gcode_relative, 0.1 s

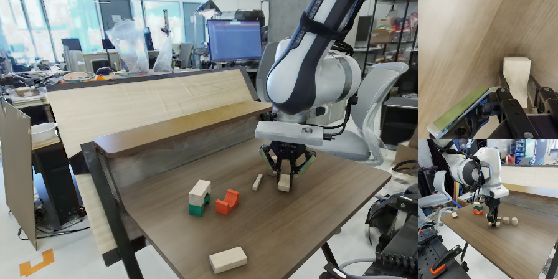R 593 -61 19, 1 0 -100, 85 52 0, 28. Camera 227 426 369, 77 -53 -37, -58 -81 -4

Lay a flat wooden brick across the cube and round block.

G91 G1 X14.4 Y-7.2 Z11.7 A0.2 B0.1 C-0.3 S0.0
